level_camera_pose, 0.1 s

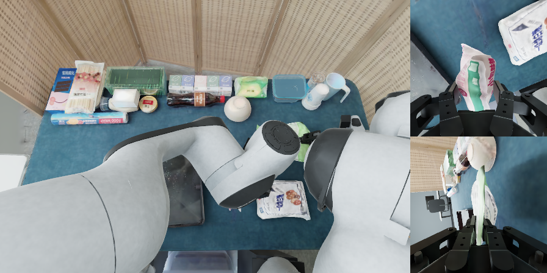R 315 714 258, -88 42 21, 41 91 -12, 7. L 106 666 90, -7 99 -13, 89 0 -46, 49. Camera 848, 0 93 36, 100 0 0
R579679314412542521541591488007 L526666273493599487589500454049

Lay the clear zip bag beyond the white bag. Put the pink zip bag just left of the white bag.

R579679315412542520540591489000 L527673273492599487589501455049
